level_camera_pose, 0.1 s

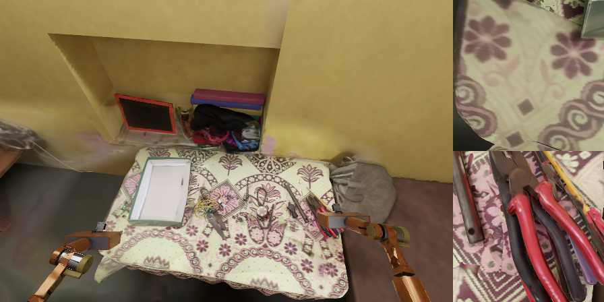R 438 885 356, 1 85 52, 100 -1 0, 84. L -483 909 288, -3 86 50, 100 4 0, 84. Base. Camera 995, 0 78 62, 100 0 0
R609721339501585552600499500084 L379727322497586550600504500084 B500500500

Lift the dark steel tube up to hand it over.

B509503499
